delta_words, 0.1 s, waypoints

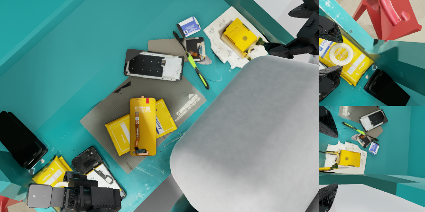R 272 960 339, -44 83 34, 63 2 78, 92. L -238 1091 -42, -47 88 5, 10 0 100, 48. Camera 1154, 0 99 16, 100 0 0

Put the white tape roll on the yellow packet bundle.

L left 1 down 11 cw 1 close 16
